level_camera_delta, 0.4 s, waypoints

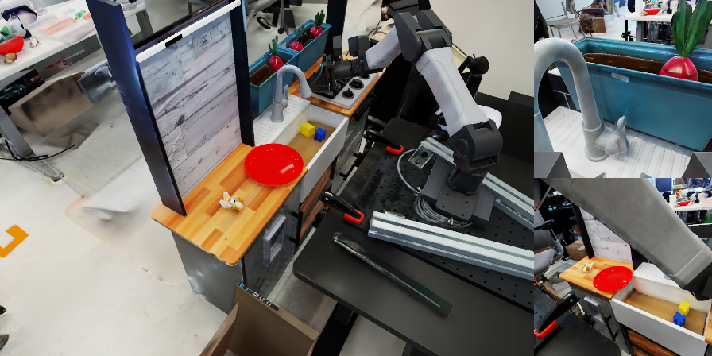R 149 670 1040, -96 26 10, 12 5 99, 33. Camera 880, 0 74 68, 100 0 0

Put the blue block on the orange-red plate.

R560515490490531462509
